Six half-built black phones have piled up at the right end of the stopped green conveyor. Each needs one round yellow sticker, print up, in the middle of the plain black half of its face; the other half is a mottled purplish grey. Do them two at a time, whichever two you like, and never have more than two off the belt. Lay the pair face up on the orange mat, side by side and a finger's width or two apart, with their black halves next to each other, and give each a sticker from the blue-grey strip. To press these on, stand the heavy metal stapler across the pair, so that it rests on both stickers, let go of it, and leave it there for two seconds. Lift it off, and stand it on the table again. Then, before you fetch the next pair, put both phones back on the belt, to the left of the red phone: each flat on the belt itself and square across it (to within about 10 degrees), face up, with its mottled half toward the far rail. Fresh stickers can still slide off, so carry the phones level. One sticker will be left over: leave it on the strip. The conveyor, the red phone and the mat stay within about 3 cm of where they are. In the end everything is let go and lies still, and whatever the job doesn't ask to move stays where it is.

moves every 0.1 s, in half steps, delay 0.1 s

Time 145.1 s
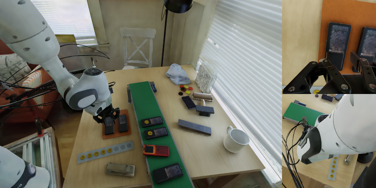C543 R453662361500600501593500536038e411501319

R502482426500446500500
R502482429503444500500
R499482431503444500500
R499482431504444499500
R500482433503444498500
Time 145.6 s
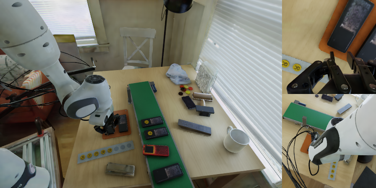C543 R456662347498600500576502565033e414499313

R500482433503444498500
R500482433502444499500
R500482433502444499500
R499490438503444498500
R498498447503448498500
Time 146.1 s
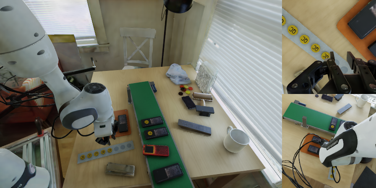C543 R459662334498600499550502586033e416498307

R494500462503460498500
R492506476502468499500
R492512486502472499500
R491516492502476499500
R492520493502478499500
